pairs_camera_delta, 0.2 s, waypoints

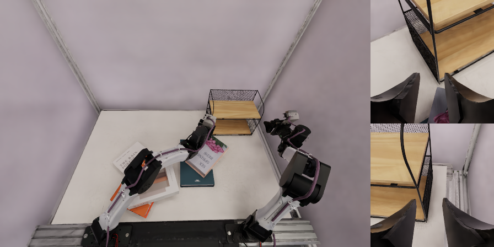R 474 -8 880, -16 -72 68, 98 -8 16, 35. L 128 21 907, 43 -57 70, 88 42 -20, 36. Camera 836, 3 -64 -77

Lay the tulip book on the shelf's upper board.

R: position x=-16 y=+4 z=-12 rotation rx=+1.7 ry=-1.8 rz=-3.8 grip=+1 | L: position x=-1 y=-15 z=-32 rotation rx=+2.4 ry=+3.4 rz=-3.2 grip=+1
